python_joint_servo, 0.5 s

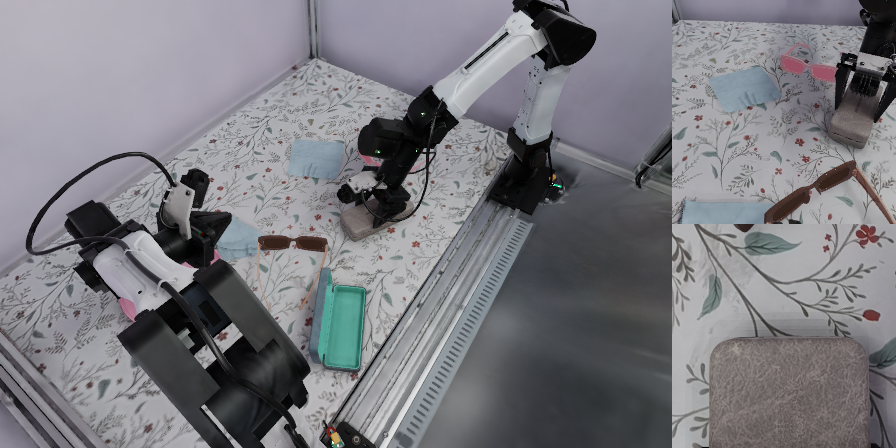R joints 53 101 58 -20 -6 -11, 225 -71 38, 19 41 -89, 91 -42 0, 66. L joints -7 103 75 -39 70 64, 351 197 195, 1 -95 -32, -100 -2 2, 2. Camera -42 428 714, 36 -50 -79, -81 -58 0
right.servo_j([0.918, 1.770, 1.008, -0.347, -0.108, -0.184])
right.gripper.move(0.066)
left.servo_j([-0.121, 1.801, 1.309, -0.681, 1.218, 1.116])
left.gripper.move(0.002)

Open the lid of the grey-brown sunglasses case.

right.servo_j([0.811, 1.847, 1.074, -0.517, -0.477, -0.176])
right.gripper.move(0.050)
